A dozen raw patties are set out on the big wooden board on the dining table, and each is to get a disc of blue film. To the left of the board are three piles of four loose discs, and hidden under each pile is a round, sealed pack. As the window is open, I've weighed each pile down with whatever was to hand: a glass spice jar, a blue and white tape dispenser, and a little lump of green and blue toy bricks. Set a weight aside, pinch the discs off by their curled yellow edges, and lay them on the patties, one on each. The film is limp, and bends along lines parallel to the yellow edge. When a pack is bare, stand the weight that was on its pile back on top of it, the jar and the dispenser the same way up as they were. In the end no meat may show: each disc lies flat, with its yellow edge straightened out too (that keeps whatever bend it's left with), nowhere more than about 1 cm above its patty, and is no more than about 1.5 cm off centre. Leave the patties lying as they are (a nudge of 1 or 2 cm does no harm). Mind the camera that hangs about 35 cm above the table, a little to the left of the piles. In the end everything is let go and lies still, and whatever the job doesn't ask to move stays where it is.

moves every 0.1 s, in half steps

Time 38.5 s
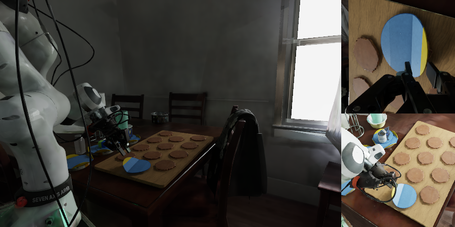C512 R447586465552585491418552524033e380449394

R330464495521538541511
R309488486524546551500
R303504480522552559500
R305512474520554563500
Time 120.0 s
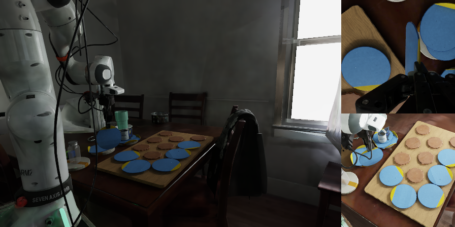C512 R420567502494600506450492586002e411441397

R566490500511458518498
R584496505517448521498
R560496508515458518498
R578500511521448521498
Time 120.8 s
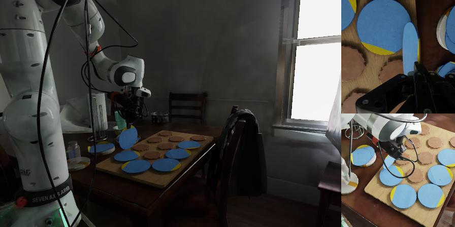C512 R447568499479597514420474555002e420442398

R582524497515474522498
R564530494513484524498
R558532488513490526498
R560530484513492528498
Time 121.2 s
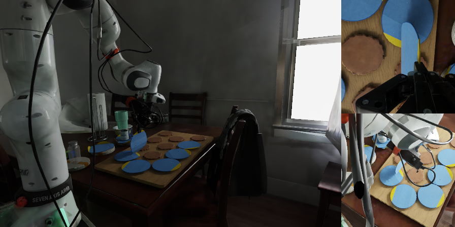C512 R459573495471594517419467548002e429443399

R569532478515494528498
R577536476515494530498
R575540478517494529498
R573544482517496527498
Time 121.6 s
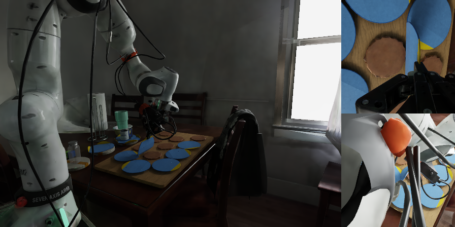C512 R471579487463590521422457545002e439446399

R562548490515496526498
R552548496515496524498
R540544505513496520498
R532538507511496516498
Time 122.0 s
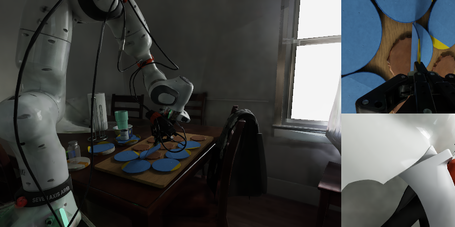C512 R480586483457587525425450544002e449450399

R522528511508496512498e547530517
R516520511506496508498e532522515
R510510514506496508498
R503504518506496506498
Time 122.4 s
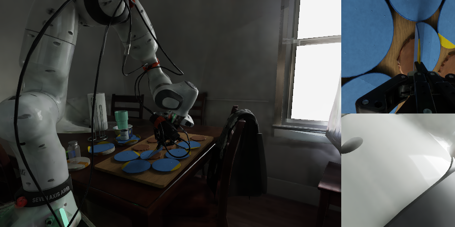C512 R482589482455586526426449543002e453452400

R501500518504496506498
R499500518504496506498
R499502516504496506498
R498502514504496508498
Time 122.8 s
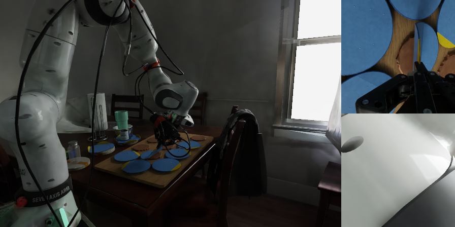C512 R482589483455586525426448543002e453452400

R500502512504496506498
R500502510504498506498
R500502508
R500502504
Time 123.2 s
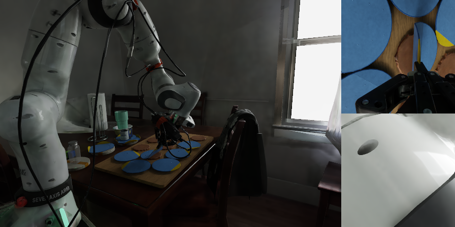C512 R482589484452584526427445541002e455453401

hold
hold
hold
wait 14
R496500498
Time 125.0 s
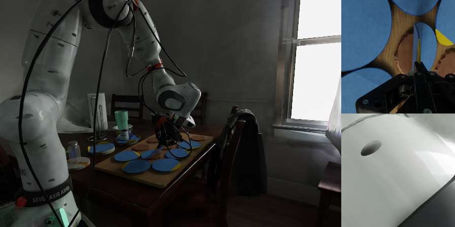C512 R483589484452584527427445540002e455454401

R496500498
R496500498
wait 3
R500508500
R502518500
R502518500500500500516
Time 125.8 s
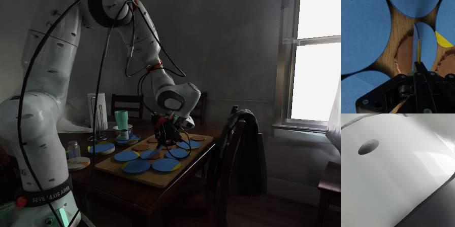C512 R482589484452584526427445541003e455453401

R504516502500500498516
R506516504500500498513
R508514506
R508514506
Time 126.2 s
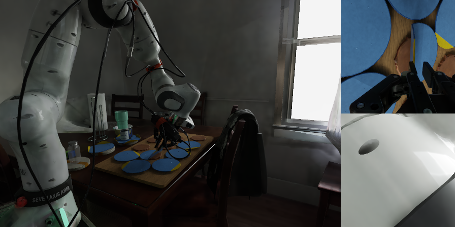C512 R481590483452584526427445541018e455454401

R508514506
R508514506
R508512506
R506510504
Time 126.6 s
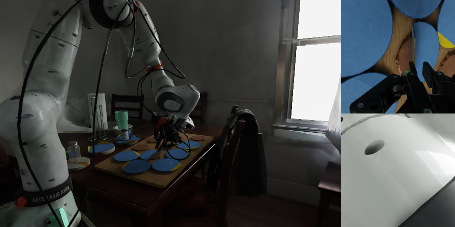C512 R482591484452584526427445541018e456454401

R506506502
R506502502
R514474496500498498511
R522446489502496498511
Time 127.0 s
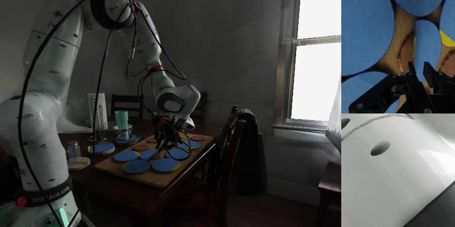C512 R483591485453584527427446541025e455454402

R472438499502486488515
R418434509501476480506
R359448521499468472507
R321466528497466466500
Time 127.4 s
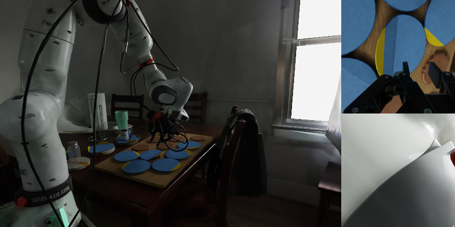C512 R474584490457587524419451531037e448450402

R311482528497466462500
R313490524497468462500
R325492520497470464500
R335494519495470464500
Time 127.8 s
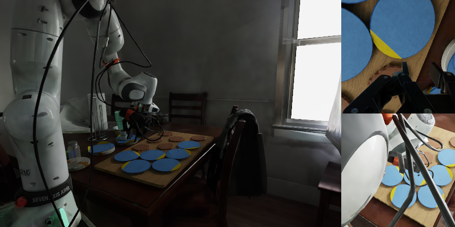C512 R444583499468593517407465514038e433446405

R341496521493468464500
R343498527493468464500
R343498531493468466500
R341500537493468468500
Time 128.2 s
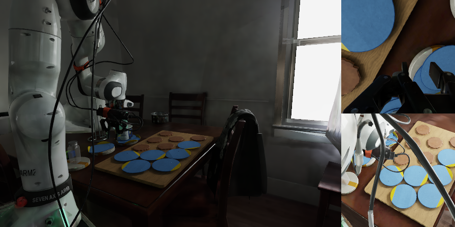C512 R418583504482598509402483495038e426445408

R339500545493468472500
R340502553491468474500
R352522551487470476500
R364540550485474478500
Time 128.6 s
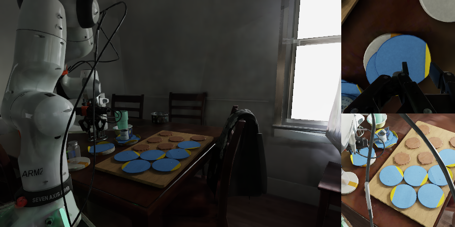C512 R392583511495600505403496476038e422449416

R415572537487484484500
R461598525490494492500
R498598514492500496500
R514584510494504498500
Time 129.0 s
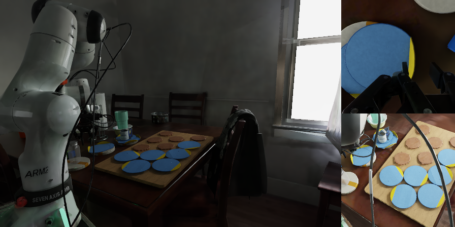C512 R383595514499600501405499470038e423457428

R512550510
R504522508
R500502508
R500494506
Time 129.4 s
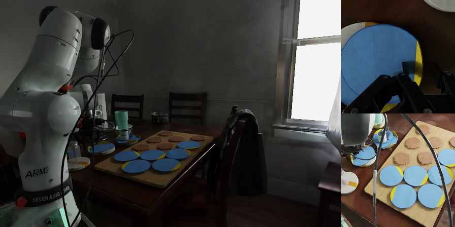C512 R384600515498600500404498471038e424460432

R502494504
R504496500
R504496500
R504498498
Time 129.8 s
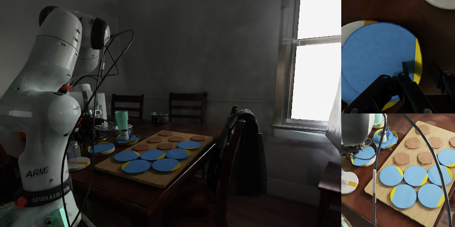C512 R384600515499600500404499472038e424460432

R504498498
R504498498
R504496498
R502496498
R502496498
R502496498
R502496498
R502498498
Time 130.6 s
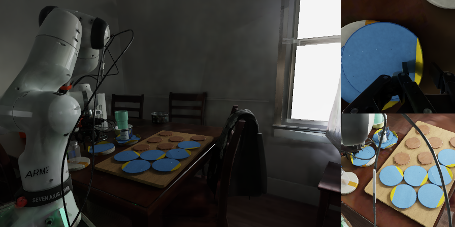C512 R384600515499600501404499472038e424460432

R502498496
R502500496
R502500496
hold
hold
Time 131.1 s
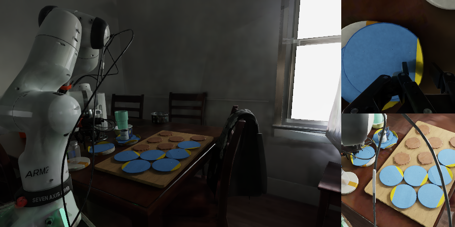C512 R384599515500600500404500472038e424460432

hold
R500500498500500500462
R500500498500500500462
R500500498500500500466
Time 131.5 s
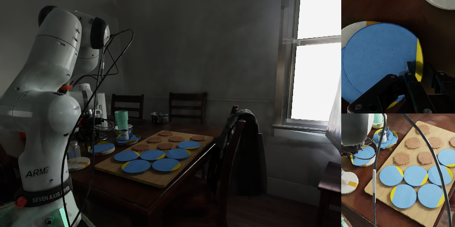C512 R384599515500600500404500472018e424460432

R500500498500500500477
R500500498500500500487
hold
hold
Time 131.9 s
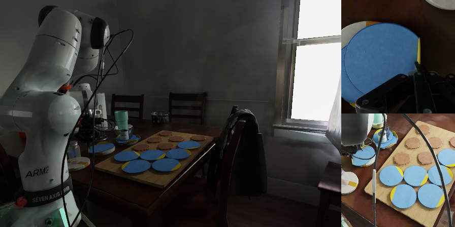C512 R384599515500600500404500472002e424460432

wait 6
R506476502
R512450506
R528406509
R540370509
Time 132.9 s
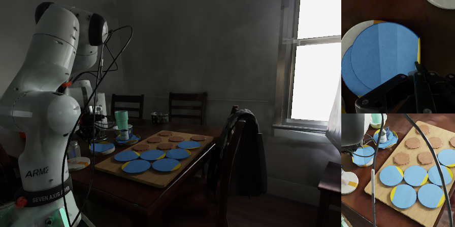C512 R387593516501600501404501473002e423457428

R558348512
R572340514
R600366513498500498498
R622396510498502496498
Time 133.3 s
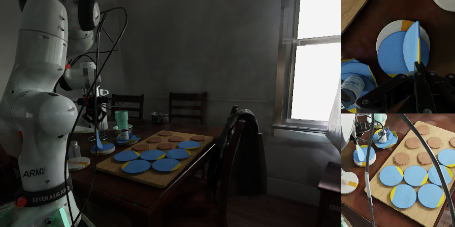C512 R399571518504600501403504475002e422449416

R642442507498504494498
R654474507498506494498
R660496509498506494498
R664504513498506492498
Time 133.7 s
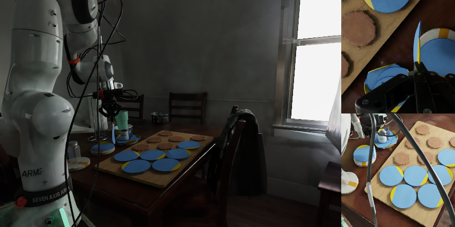C512 R423566518509600501402509480002e423446411

R667506521500506488498
R667506531500506488498
R664508545502506488498
R662512557500506490498
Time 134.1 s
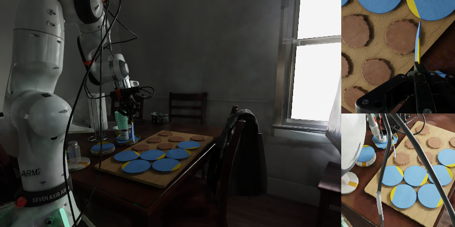C512 R449564520518598501403518487002e428448412

R660518571500506490498
R661520581500506490498
R659524591500508490498
R657526597502508490498
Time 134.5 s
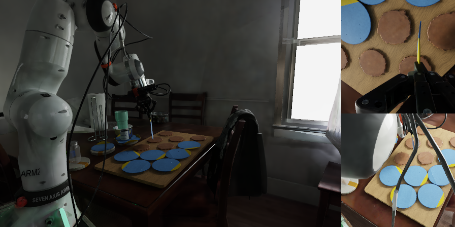C512 R473563528526596501404526491002e436453418

R657528603502510490498
R658530607502510490498
R615540598500510490498
R577552592500508492498
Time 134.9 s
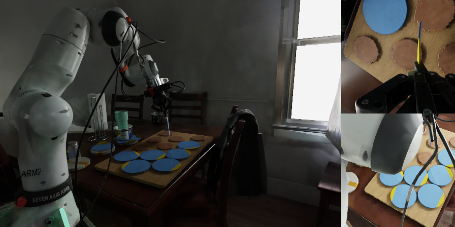C512 R493564539533595502406533497002e443462427

R516562568500504492498
R475566547498502490498
R443566526498502486498
R426562516499502482498
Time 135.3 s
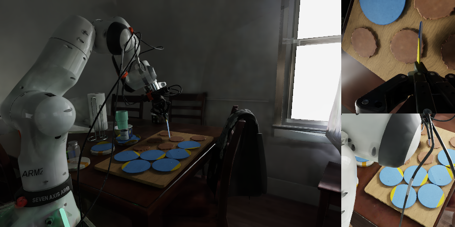C512 R489570545538592501408538498002e442467434

R416562507499502480498
R412566501499500480498
R416568495499500480498
R420570493499500482498
